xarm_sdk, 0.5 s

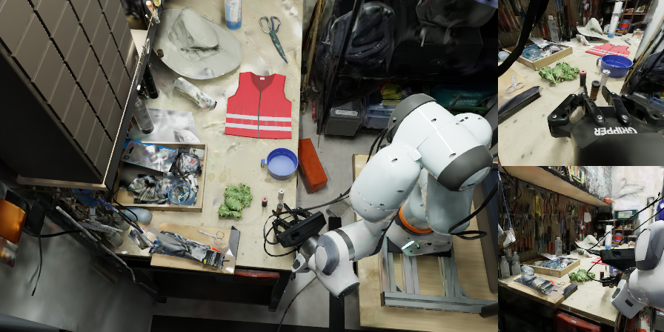R 420 13 38, 54 -75 -37, -81 -59 0, 40. Camera 475 493 1265, 4 -46 -89, -100 -9 0
arm.set_servo_cartesian([419.7, 13.1, 37.6, 179.9, -68.1, -54.0])
arm.set_gripper_position(388)

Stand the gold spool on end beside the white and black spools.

arm.set_servo_cartesian([405.4, 32.7, 92.8, 179.7, -54.5, -54.1])
arm.set_gripper_position(389)
